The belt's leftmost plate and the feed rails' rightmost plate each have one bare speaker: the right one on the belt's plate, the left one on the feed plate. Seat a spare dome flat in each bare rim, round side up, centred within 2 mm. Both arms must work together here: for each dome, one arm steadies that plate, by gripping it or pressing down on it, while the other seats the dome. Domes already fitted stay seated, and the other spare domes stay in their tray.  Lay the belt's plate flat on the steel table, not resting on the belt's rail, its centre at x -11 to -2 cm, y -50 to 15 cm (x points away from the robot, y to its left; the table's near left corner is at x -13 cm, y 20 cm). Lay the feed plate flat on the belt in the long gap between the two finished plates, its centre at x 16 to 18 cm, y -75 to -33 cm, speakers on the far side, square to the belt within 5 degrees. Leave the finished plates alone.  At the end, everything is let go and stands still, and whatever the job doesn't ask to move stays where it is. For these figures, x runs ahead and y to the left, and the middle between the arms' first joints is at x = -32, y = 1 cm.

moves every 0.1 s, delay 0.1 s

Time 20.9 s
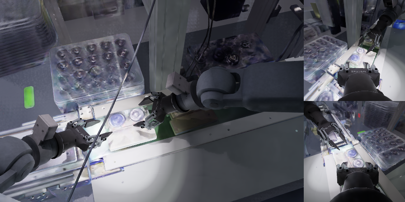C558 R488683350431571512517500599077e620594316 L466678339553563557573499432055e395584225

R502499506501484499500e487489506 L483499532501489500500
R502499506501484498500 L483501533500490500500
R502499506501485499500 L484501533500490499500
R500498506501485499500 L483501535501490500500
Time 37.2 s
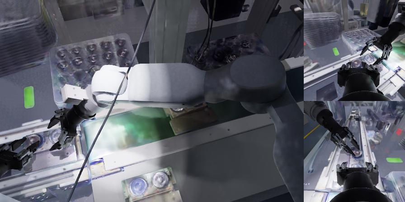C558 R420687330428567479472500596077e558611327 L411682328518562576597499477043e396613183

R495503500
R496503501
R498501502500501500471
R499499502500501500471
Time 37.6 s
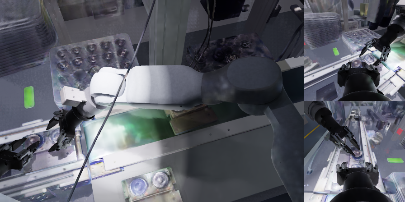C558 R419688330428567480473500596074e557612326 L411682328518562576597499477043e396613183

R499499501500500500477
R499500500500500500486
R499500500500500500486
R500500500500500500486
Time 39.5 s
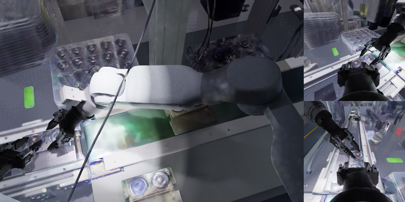C558 R418688330428566480473500596063e557612326 L412683329519561577597499477043e396610185

L499505497
L499505497
L500505497
L500506497
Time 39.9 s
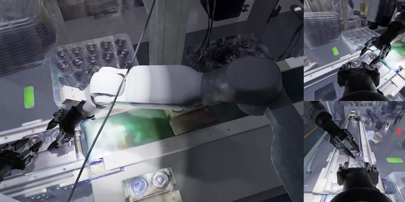C558 R418688330428566480473500596063e557612326 L412684329518562577597499477043e396610185

L500506497
L500507496
L500500500500500500500
hold
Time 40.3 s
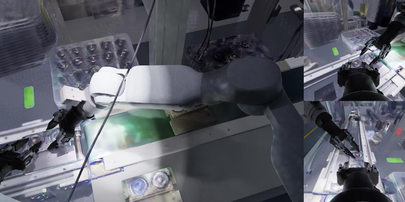C558 R418688330428566480473500596063e557612326 L412684329518561577597500477043e396611185

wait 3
L500501500500500500514
L500500500500500500505
hold
hold
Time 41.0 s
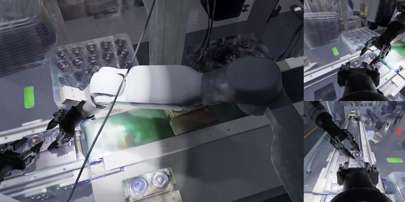C558 R418688330428566480473500596063e557612326 L412684329518561577597500477050e396610185

L500496500500500500507
L500492500500500500508
L500482498501500500506
L500476495
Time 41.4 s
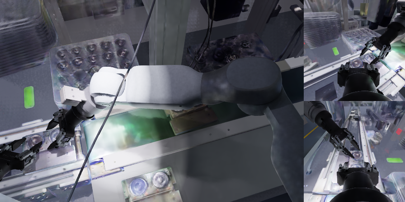C558 R418688330428566480473500596063e557612326 L412683328518562577597499477055e396612184

L501482497
L502492501
L501499500
hold
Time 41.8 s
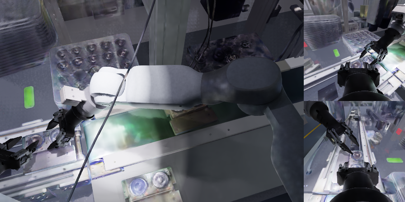C558 R418688330428566480473500596063e557612326 L412678327518561577597500477055e398617180

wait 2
R500495499 L499490496
R500489499 L498481492
R510481502 L497474490
R519472505 L497473487
R527473508 L498479490
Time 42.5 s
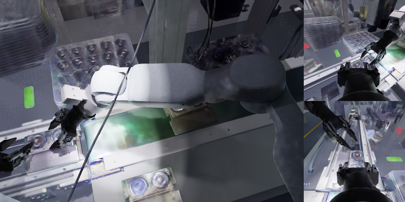C558 R422686331429568480473501596063e560610327 L411671323518562577597499477055e401621176

R529478507 L499486495e502495494
R531484507 L500491496e500490496
R532486507 L499494498
R533487508 L501498499
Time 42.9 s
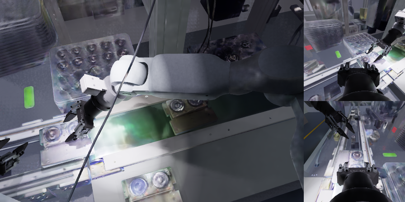C558 R435682334429568480473501596063e573606328 L410666321518561577597500477055e402622172

R533488507 L501501499
R533488508 Le499491500
R532487507 Le498489500
R532487508
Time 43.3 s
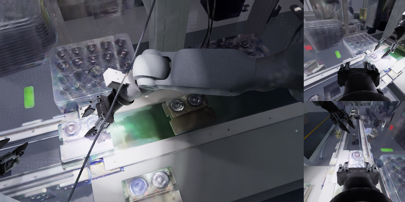C558 R449680338429568480473501596063e585604328 L410665320518561577597499477055e402620172

R532487508
R533487508
R533488509
R533488509
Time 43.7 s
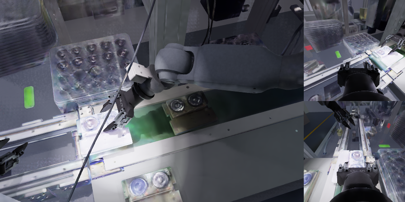C558 R464679341429568480473501596063e597601326 L410666320518561577597500477055e402619172

R533488509 Le498490501
R533487509 Le498489501
R533488509
R533489510
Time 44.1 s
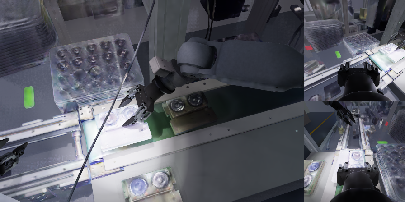C558 R478678345429568479473501596063e608600323 L410665321518561577597500477055e402617172

R532489510
R532490511
R533490511
R533492511
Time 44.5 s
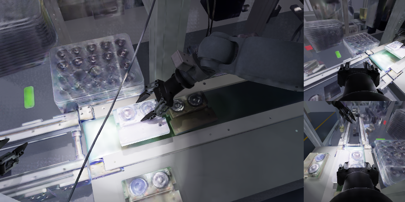C558 R492677349429568479473501596063e617599318 L410665320518561577597500477055e402616172

R533491513 Le499492501
R533491513 Le499491501
R533491514
R534492514
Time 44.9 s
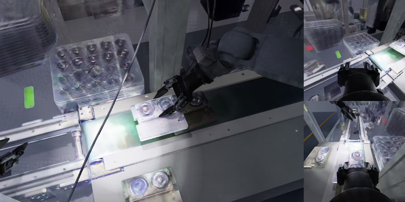C558 R506677353429567479473501596063e625599314 L410665321518561577597500477055e401615172

R534492513
R534492513
R533492514
R534492514
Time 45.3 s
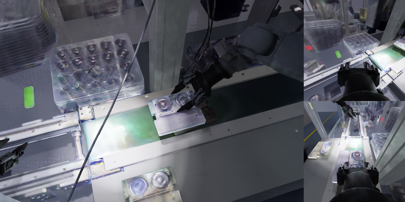C558 R520677357429567479472502596063e631599310 L410665320518561577597500477055e401614172

R534492514
R535492514
R534492514 Le499493501
R534492515 Le499492501
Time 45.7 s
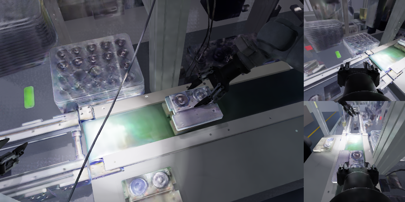C558 R534677361429567479472502596063e635599306 L410666320518561577597500477055e401614172

R534492514
R535493514
R536494514
R536495514
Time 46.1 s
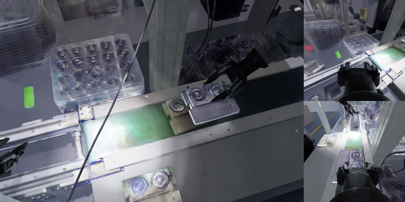C558 R548676366429567479472501596063e637600304 L410665321518561577597500477055e401613172

R535495513
R535494513
R535494513
R533495514
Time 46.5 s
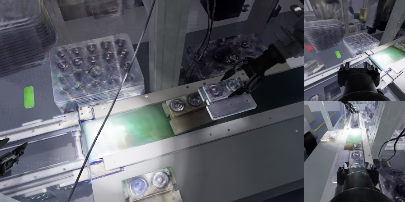C558 R562677370429567478472501596063e638601303 L410665320518561577597500477055e401612172

R527495512
R520494511
R512498508e496495504 Le499493501
R508502507e496495504 Le499493501
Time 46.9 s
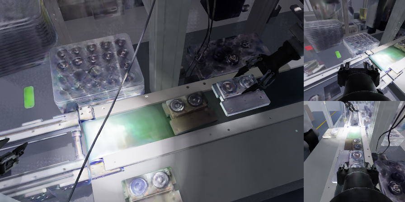C558 R573677373429567479473501596063e638602304 L410666320518561577597499477055e401612172

R507504505
R505500505
R503500503
R502499504
